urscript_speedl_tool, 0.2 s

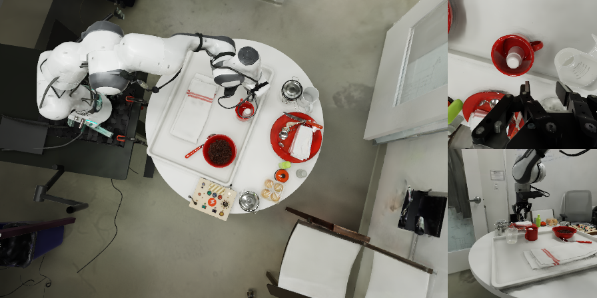R 126 1190 390, 14 99 -7, 12 5 99, 43. Camera 1351, 0 99 11, 100 0 0

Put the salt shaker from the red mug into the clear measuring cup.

speedl(in_tool([0.013, -0.079, 0.004, -0.04, 0.22, 0.00]), a=5)
rq_move(127)
